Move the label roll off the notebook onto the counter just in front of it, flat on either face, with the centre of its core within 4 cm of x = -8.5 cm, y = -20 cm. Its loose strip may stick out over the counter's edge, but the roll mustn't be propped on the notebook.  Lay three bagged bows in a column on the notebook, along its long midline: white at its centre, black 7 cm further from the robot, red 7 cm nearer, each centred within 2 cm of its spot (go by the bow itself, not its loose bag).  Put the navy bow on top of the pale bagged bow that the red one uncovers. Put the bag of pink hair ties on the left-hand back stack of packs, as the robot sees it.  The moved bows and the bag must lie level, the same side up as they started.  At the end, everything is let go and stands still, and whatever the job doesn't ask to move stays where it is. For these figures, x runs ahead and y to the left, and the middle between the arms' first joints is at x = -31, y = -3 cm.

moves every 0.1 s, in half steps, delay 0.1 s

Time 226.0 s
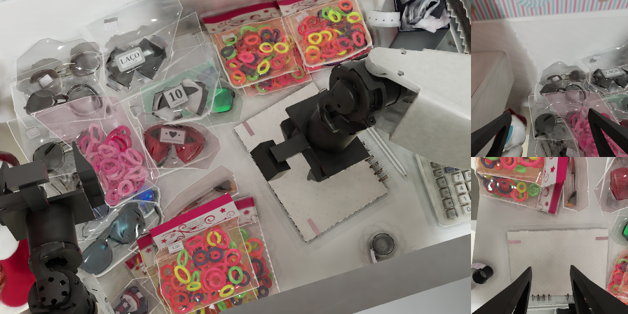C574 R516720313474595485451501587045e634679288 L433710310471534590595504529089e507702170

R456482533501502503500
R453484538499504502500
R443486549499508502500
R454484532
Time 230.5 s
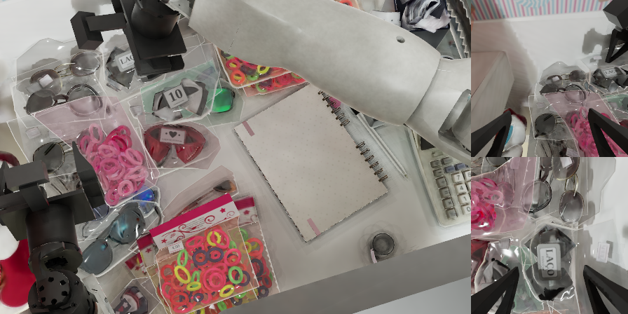C574 R460724350467594489466499594076e574684306 L433710310471534590595504529089e507702170

R494510498
R494514498
R495516496
R497512497
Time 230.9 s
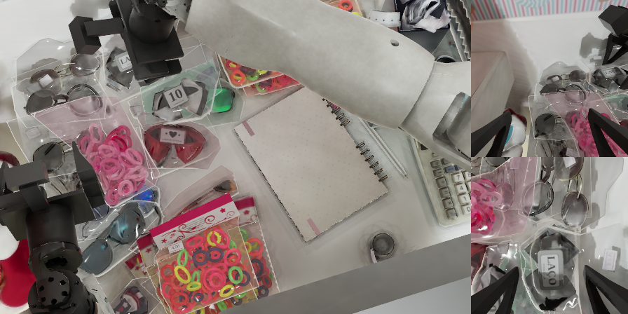C574 R459726350467594489466499594076e572685304 L433710310471534590595504529089e507702170

R499506497e492510487
Re493508489
R499502496
R500502494
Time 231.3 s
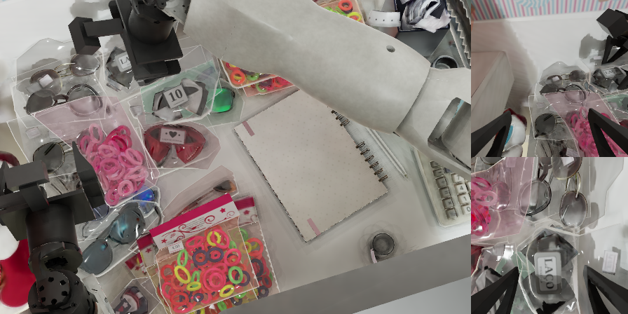C574 R459727350467594489466499594076e571686303 L433710310471534590595504529089e507702170

R501500496
hold
hold
R500500500500498500494
R501500498500498500494
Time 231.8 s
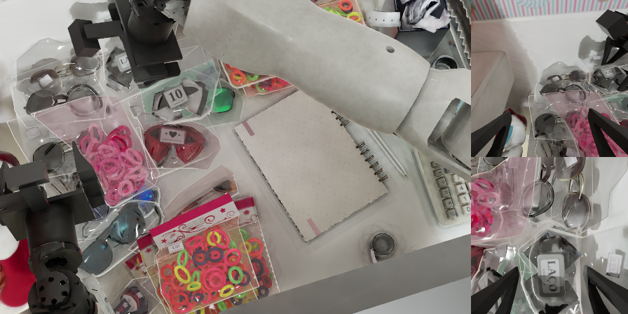C574 R459727350467594489466499594075e571686303 L433710310471534590595504529089e507702170

R500500500500500500488
R500500500500500500488
R500500500500500500488
R500500500500500500488
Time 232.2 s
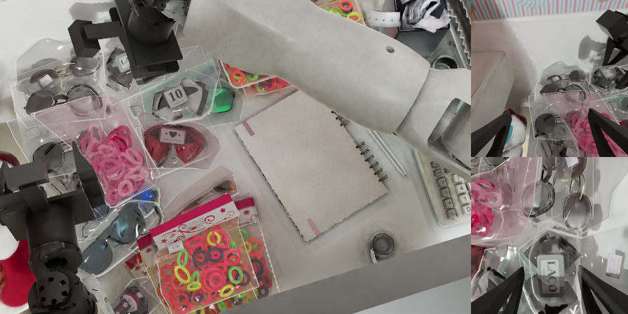C574 R459727349467594488465499594060e571686303 L433710310471534590595504529089e507702170

R500500500500500500488
R500500500500500500488
R500500500500500500494
R500500500500500500494
